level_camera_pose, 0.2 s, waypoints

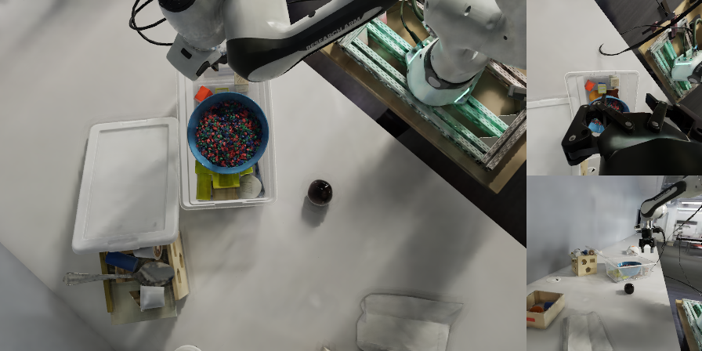R -43 1030 360, 20 98 2, 98 -20 7, 88. Camera 1204, 0 99 13, 100 0 0
R489757340520598502598480507088

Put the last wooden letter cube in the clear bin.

R489757340521598506597478505087
